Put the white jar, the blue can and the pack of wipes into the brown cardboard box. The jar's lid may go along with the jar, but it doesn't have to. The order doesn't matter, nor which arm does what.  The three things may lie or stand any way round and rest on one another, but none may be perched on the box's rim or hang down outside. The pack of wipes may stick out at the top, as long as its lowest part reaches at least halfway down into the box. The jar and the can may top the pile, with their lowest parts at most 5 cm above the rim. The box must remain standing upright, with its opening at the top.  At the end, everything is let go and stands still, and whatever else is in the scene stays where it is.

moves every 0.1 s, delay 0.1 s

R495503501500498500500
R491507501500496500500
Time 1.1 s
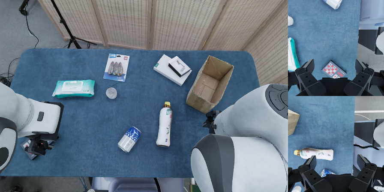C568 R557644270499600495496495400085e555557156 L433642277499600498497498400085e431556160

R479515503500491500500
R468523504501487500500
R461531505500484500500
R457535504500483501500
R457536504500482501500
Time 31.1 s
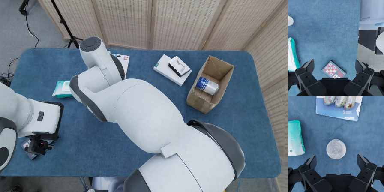C568 R464696340501600500600499501084e522584249 L433642277499600498497498400085e431556160

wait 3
R500513501
R500524500
R499525501
R498529504
R496529506
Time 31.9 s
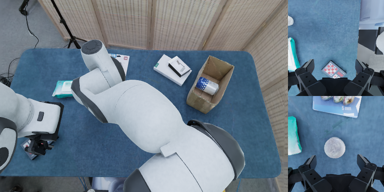C568 R465699338502600498600498501084e522584249 L433642277499600498497498400085e431556160

R496528508
R496524508
R496521509
R496519509
R495517509
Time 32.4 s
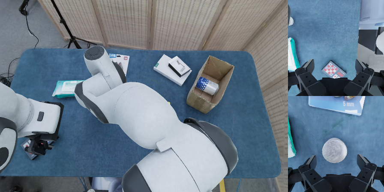C568 R465706337501600498600499501084e521587250 L433642277499600498497498400085e431556160

R495517509
R496517510
R496517510
R495514510
R495512510
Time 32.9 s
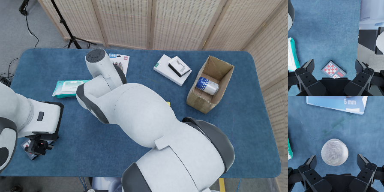C568 R465710337501600498600499501084e521588251 L433642277499600498497498400085e431556160

R495509510
R495508511
R495508511
R495508511
R496507510502501501460
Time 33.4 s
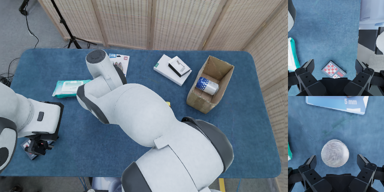C568 R465711338501600499600499501084e521589252 L433642277499600498497498400085e431556160

R497506508502501500460
R498503506501501500460
R499501503501500500460
R500499502501500500460
R501498500500500499460
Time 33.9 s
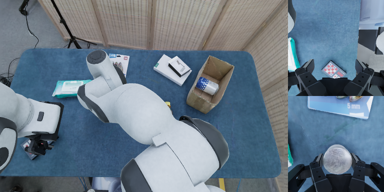C568 R464713340500600500600500501054e520591253 L433642277499600498497498400085e431556160

R502499499500500499460
R502499499500500499460
R501499499500500499460
R501499499
R501499498
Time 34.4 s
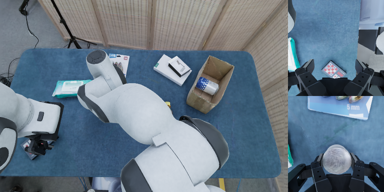C568 R464713340500600501600500501052e520591253 L433642277499600498497498400085e431556160

R501499498
R500499498
R500499498
R500499498
R500499498
R500499498
R500499498
R501499498
R501499498
R501499498
R501499498
R501499499
R501499499
R501499499
R501499499
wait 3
R501488500500499501490
R502478500500497501490
R511457500500494502490
R520439499500491503490
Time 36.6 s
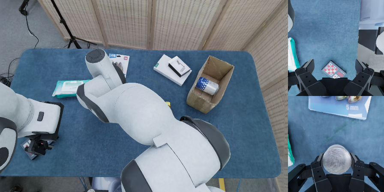C568 R464710340501600500600499501052e521589252 L433642277499600498497498400085e431556160

R535431498500488503490
R547430496500487503490
R552442493500486504490
R552454490500486504490
R548467488499486504490
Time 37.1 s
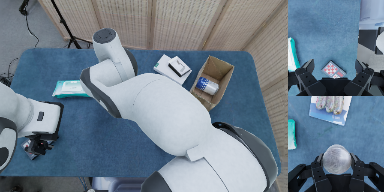C568 R477686343498600502599501513052e531576246 L433642277499600498497498400085e431556160

R543474488499486505490
R540478489499487506490
R539479490499487506490
R539479491498487506490
R540480492498487507490
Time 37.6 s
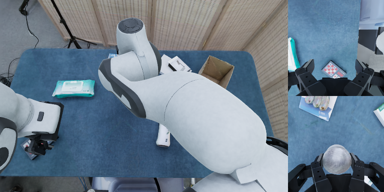C568 R495676341497600501596503528052e541567239 L433642277499600498497498400085e431556160

R540480493499487507490
R540482494499487507490
R540483494499487507490
R540484494499487507490
R540485495499487507490
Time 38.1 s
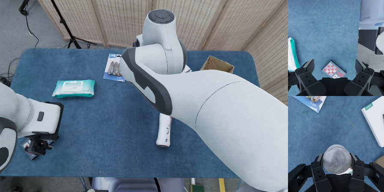C568 R513669341494600498591506541052e548562234 L433642277499600498497498400085e431556160

R540486495499487507490
R540488496499487507490
R540489497500487508490
R540490497500487508490
R541491498500487508490
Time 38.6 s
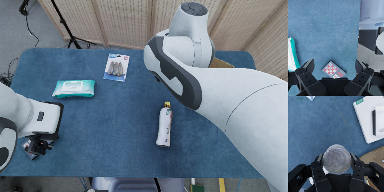C568 R531664339491599495584511554052e553559231 L433642277499600498497498400085e431556160

R541491498500487507490
R541492499500487507490
R541493500500487507490
R541493502500487507490
R541494504500487508490
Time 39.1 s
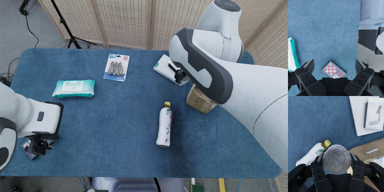C568 R549662337488599491575514565052e558559230 L433642277499600498497498400085e431556160

R541495506500487508490
R542497508500487508490
R542500510500487508490
R541504511500487508490
R541509513500487507490
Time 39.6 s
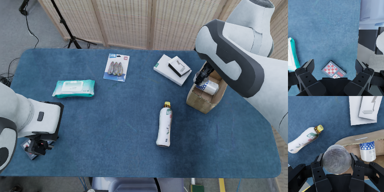C568 R567660335487598487564518575052e563559230 L433642277499600498497498400085e431556160

R540515513499487507490
R540519514499487507490
R531530513499488506490
R521540513500490505490
R509548510500492504490
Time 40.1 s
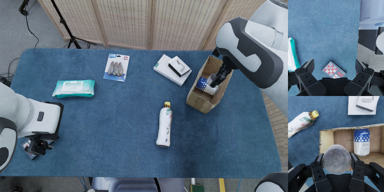C568 R582665334484597483553523581052e568563235 L433642277499600498497498400085e431556160

R502552509502494503490
R499554510503496502490
R497555508504497502490
R496555506504497501490
R495553505504497501490
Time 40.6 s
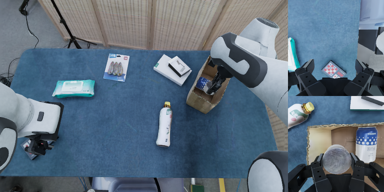C568 R583682333482596479550527583052e570568241 L433642277499600498497498400085e431556160

R497540506504498501490
R498535507504498501490
R499531508505498501490
R499529508505498501490
R498528507504498501490
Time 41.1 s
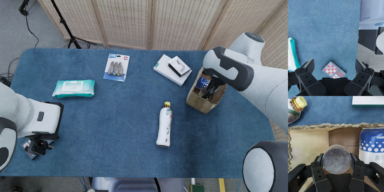C568 R582695332482596479550527583052e571571245 L433642277499600498497498400085e431556160

R499521508504498501490
R499519509504498501490
R500518510504498501490
R500518510504498501490
R500519509504498501490
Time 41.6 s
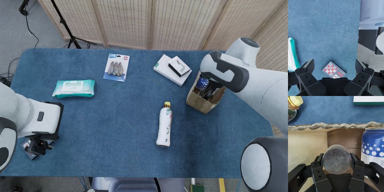C568 R581700331482596479550527583052e572573247 L433642277499600498497498400085e431556160

R501519509504498501490
R501519509505498501490
R501517509505498501490
R501514509504498501490
R501511509504498501490
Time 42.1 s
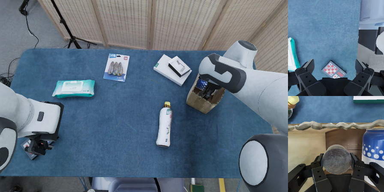C568 R581704331482596479550527583052e572574248 L433642277499600498497498400085e431556160

R501509510504498501490
R501509510504498501490
R501508510504498501514
R500508508503498501512
R500506506502499501512
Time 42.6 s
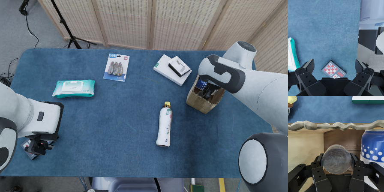C568 R581705332483597481548525584055e572575249 L433642277499600498497498400085e431556160

R499503505502500501507
R499502504
R499502504
R499502504
R499502504
R499502503
R499502503
R499502503
R499502503
R499502503
R499502503
R499502503
R499502503
R499502503
R499502503
R499502503
R499493503 L499507508501500500500
R499484503 L497513516502499500500
R499469503 L496519523503499500500
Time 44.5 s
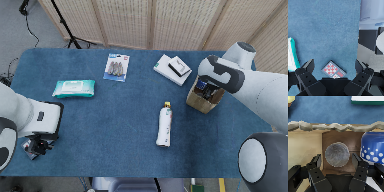C568 R581705333483597482547524585064e572575249 L433643277499600498497498400085e431556161

R498455501 L495524526503499500500
R498444498 L494526528
R497451494 L494520522502499500500
R497449491 L493519522
R497449490497501502500 L493518524503499500500
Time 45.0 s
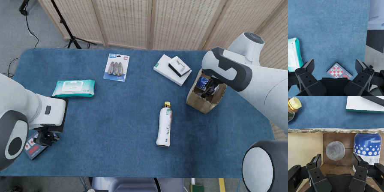C568 R582694336484598485547521586064e571571245 L433650284500600501497501400085e431553168

R497446489497501501500 L492519527504499500500
R498456490498502501500 L493516523503499500500
R504456485 L493518523
R509456480499502500500 L493519525503499501500
R514453475499502499500 L492520529504499501500
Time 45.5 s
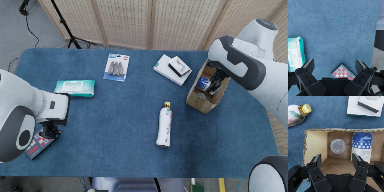C568 R583679336484598486547520586064e569566239 L432656291500600504499504400085e431551176

R511462477 L493515524
R516466470499501498521 L492519529503499501500
R522470464500501497521 L491523535503499501500
R519478466499501498518 L491519530
R524480462499500497510 L491524534503499501500
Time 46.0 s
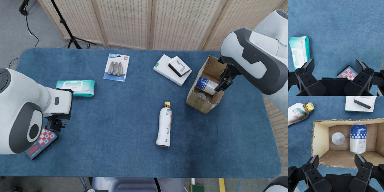C568 R588667333485598489549517586079e569561232 L431662298500600509500509400085e431549186

R527481460500500496500 L490527538504499501500
R531482457501500495500 L489530543504499501500
R535483456502500494500 L489533546504499501500
R537486455503500494500 L489535547504499501500
R537488455503500494500 L489536548505499501500
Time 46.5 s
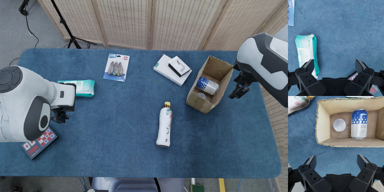C568 R599662323488599492549513586085e569556223 L429671309500599514502514401085e431549201

R536491455503500494500 L489537548505499500500
R535493456503500493500 L489537548505499500500
R534494457503500493500 L490537549505499500500
R534495457504500494500 L490537549505499500500
R522495466503500495500 L493527538504500500500
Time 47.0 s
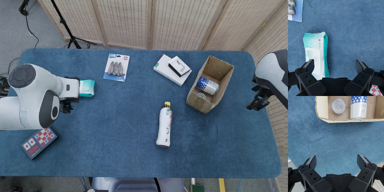C568 R614661312494600497550506586085e568553215 L426683323499598520504520402085e430553220

R521495467502500496500 L493526536503500500500
R518495470502500496500 L493523533504500500500
R519496471502500496500 L493521533504500500500
R514496475501500496500 L494516526503500500500
R507496480500500497500 L494515523
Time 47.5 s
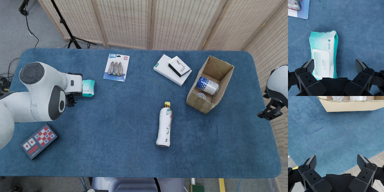C568 R623660305497600500551501586085e567552210 L425692333499597523505523403085e430558232

R502496485 L495513522503501500500
R499496487 L495512521503501500500
R499496488 L495512519503501500500
R499497488 L496511518
R499497490 L496511517
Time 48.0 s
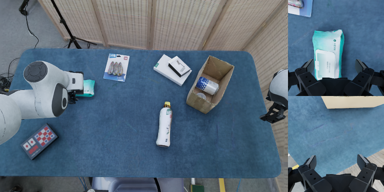C568 R624660302498600500551500586085e567551208 L424696337499597524505524403085e430561238

R500497492 L496510517503501500500
R500498495 L496510517503501500500
R501499498 L497508514
L497506512
R501501502 L498504510
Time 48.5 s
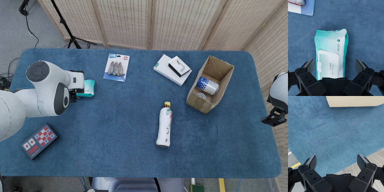C568 R623659300500600500550500587085e566550205 L423698340498597525506525403085e430563241

R501502502 L498503509
R501502502 L498503508
R501502502 L498503508
R501502502 L498503507
R501502502 L499502505
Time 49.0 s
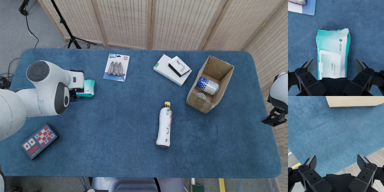C568 R624659300500600501551500586085e566550205 L423698341499596526505526404085e429564242

R501502502 L500501503
R501502502
R501501502
R500500502
hold
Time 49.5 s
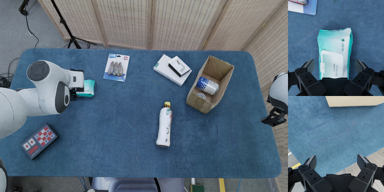C568 R624660300500600500551500586085e566551206 L423699343499596527505527404085e429564243

R500499502
R500499502
R500499502
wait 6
L500510499
L500521499
L500526502
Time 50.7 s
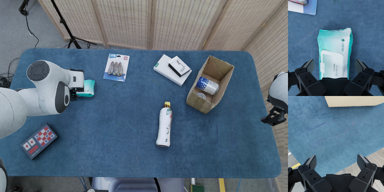C568 R624660300500600500551500586085e566551206 L422699343499596527505527404085e429565243

L500529506
L500524514499500500500
L499517521
L499515524498500500500
L499517522496500500500
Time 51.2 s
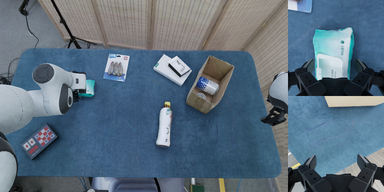C568 R624660300500600500551500586085e566551206 L422706344499596527505527404085e429569248

L499523515494500499500
L499525511494500500500
L499526509495500500500
L499521508496500500500
L499518507497500500500
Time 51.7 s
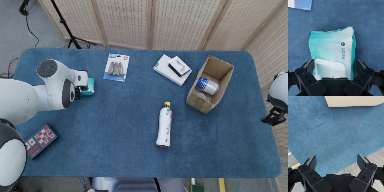C568 R624660300500600500551500586085e566551206 L422711347499598522505522403085e429573253

L499517506496500500500
L500520505496500500500
L500522504496500500500
L499524504495500500500
L499525504495500500500
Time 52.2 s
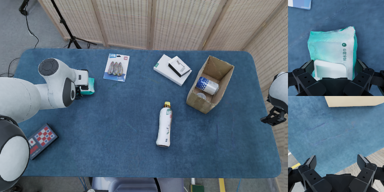C568 R624660300500600500551500586085e566551206 L422713348499598520505520402085e429574254

L499523504496500500500
L499521503497500500500
L500519503
L499519503
L499518503497500500460
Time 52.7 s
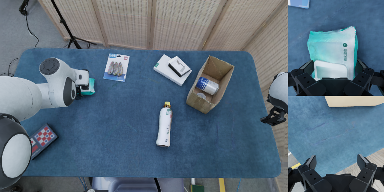C568 R624660300500600500551500586085e566551206 L422714349500598519505519402085e429576255

L500518503497500500460
L500518502497500500460e500513511
L500519501497500500460
L500519501497500500460
L500519501497500500460
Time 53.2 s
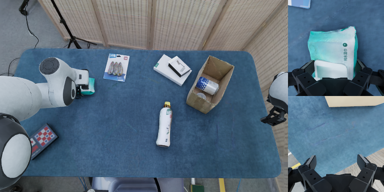C568 R624660300500600500551500586085e566551206 L422714349500598519505519402080e429575255

L500519501497500500490
L500519501497500500490
L500519501497500500490
L500519501497500500490
L500519501497500500490
L500519501497500500490
L500519501497500500490
L500519501497500500490
L500519501497500500490
L500519501497500500490
L500519501497500500490
L500519501497500500490
L500511501497500500490
L500502501497500500490
L503484501497498499490
L506465501497496497490
L517444501497494496490
L526426501498493495490
L538417500499492495490
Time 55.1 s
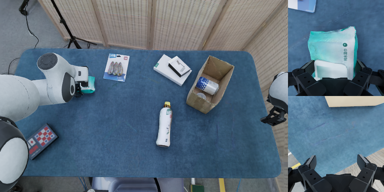C568 R624660300500600500551500586085e566551206 L425708349502599517508517402080e429573252

L531436498499494496490
L537441495499493496490
L541448493498492496490
L546449493498491495490
L549450494498491495490
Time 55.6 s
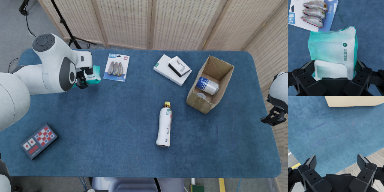C568 R624660300500600500551500586085e566551206 L438686351507598517515516402080e432563241

L548451495499490495490
L545455497499490495490
L542459497499490495490
L540463498499490495490
L539465499499490495490
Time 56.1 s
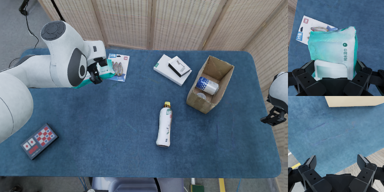C568 R624660300500600500551500586085e566551206 L457672350513598518525514404080e436559235

L540466499499490494490
L541466499499490494490
L542467499499490494490
L543467499499490495490
L543468499500490495490
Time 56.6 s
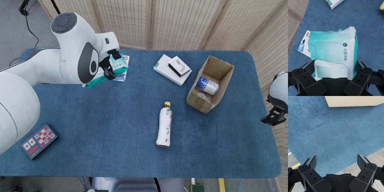C568 R624660300500600500551500586085e566551206 L472663350519596519535512407080e438558232

L544468499500490495490
L544469499500490494490
L544470499500490494490
L544471500500490494490
L544472500500490495490
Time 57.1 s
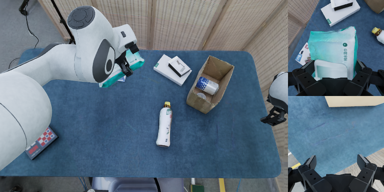C568 R624660300500600500551500586085e566551206 L489655350524595522544510411080e441557230

L545473501501490495490
L546474502501490495490
L546475504502490495490
L546477506503490495490
L546479508503490495490
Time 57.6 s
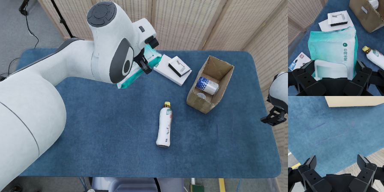C568 R624660300500600500551500586085e566551206 L507648348528593525552507415080e445557229

L547481509503490495490
L547483510503490496490
L548484511504490496490
L549485511504490496490
L550485511504490495490
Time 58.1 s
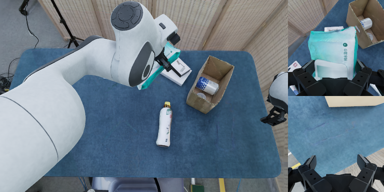C568 R624660300500600500551500586085e566551206 L524643348532590530561505421079e449559230

L551486512504490495490
L550487512504490496490
L550488513504490496490
L551489513505490496490
L551490514505489495490
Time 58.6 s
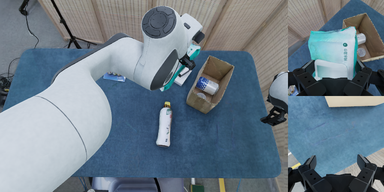C568 R624660300500600500551500586085e566551206 L542640347535587535568503426079e455562232

L551491514506489495490
L552492514506490495490
L552493513506490496490
L553495513506490496490
L553496514506490495490
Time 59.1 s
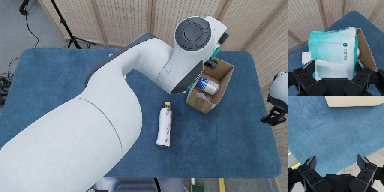C568 R624660300500600500551500586085e566551206 L560639347536583542575501434079e463567235

L554498514507490495490
L553500514507490495490
L539498514506492497490
L536500514506493497490
L533499514507493497490
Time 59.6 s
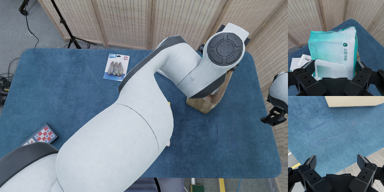C568 R624660300500600500551500586085e566551206 L577642348536580547580499440079e474575237

L531499514507493497490
L525497512506494497490
L523497510506495498490
L520496510506495498490
L518496510506495498490
